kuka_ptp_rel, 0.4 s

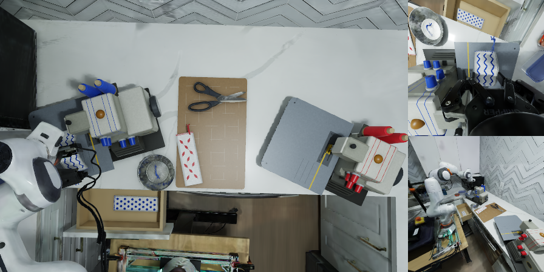R joints 84 11 -50 -101 8 109 11, 479 372 170, 0 1 -100, -35 94 1, 65. Camera 536 -60 1147, 3 0 -100, 7 -100 0

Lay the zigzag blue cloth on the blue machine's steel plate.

PTP_REL {A1 -2.38, A2 2.77, A3 1.29, A4 -3.58, A5 2.50, A6 5.44, A7 -2.67}
GRIP(25.7)
